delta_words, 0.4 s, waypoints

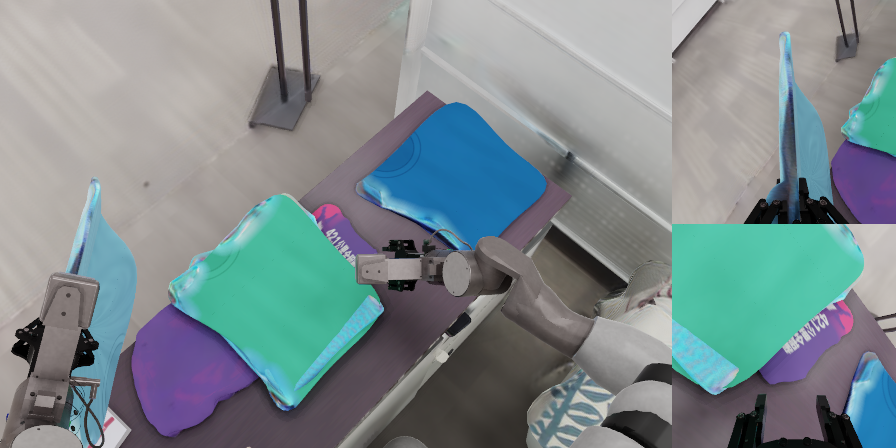R 96 1099 471, -43 81 39, 2 -42 91, 47. L -336 771 257, -24 58 78, 91 42 -4, 10. Camera 1195, 0 89 45, 100 0 0

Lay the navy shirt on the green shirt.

R right 55 down 24 away 102 tipnear 8 cw 23 tipleft 13 open 1 L right 0 close 10
